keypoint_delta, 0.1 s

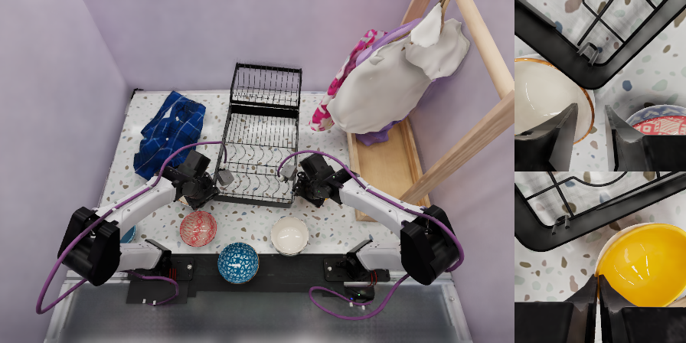R 175 886 397, -25 91 33, 48 -18 86, 4. L -190 891 393, 22 93 28, 55 12 -83, 30. Camera 944, 0 87 49, 100 0 0

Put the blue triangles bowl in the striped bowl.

R500495498503499502498501494 L507457481509498494498503497
